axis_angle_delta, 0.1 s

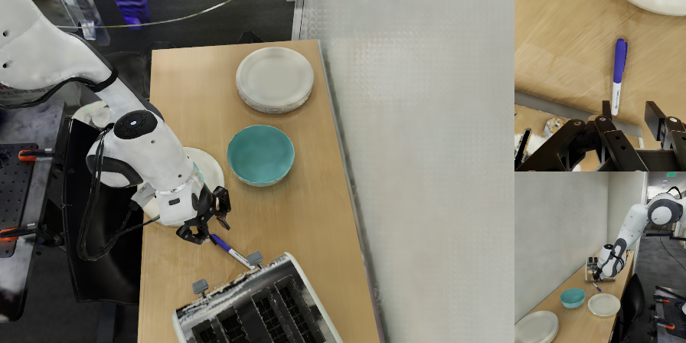R 628 -149 91, 30 -26 -92, 67 74 1, 41. Camera 701 -424 926, 3 45 -89, 100 -6 0

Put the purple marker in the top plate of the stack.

position: 1.6 -1.4 -4.5; rotation: -0.48 0.15 0.86 1.0; gripper: 4.1
